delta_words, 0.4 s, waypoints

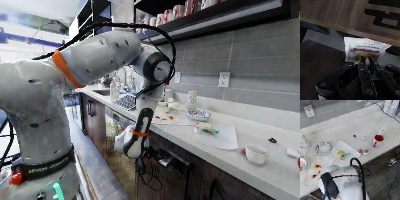R 123 508 679, 89 38 24, -37 33 87, 9. Camera 289, 1 21 98, 100 -3 0

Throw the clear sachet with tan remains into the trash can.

R right 14 down 2 away 23 tipaway 2 tipright 3 close 9
